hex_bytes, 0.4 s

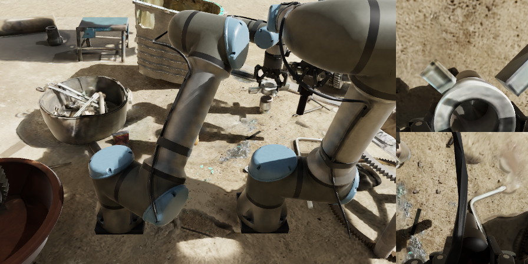R 392 532 925, 0 100 0, 87 0 -49, 40. L 315 651 1130, 1 100 0, 88 -1 -48, 74. Camera 764, 1 62 79, 100 -1 0

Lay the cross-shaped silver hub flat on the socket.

800800800800800800C927F18038DD800800800001
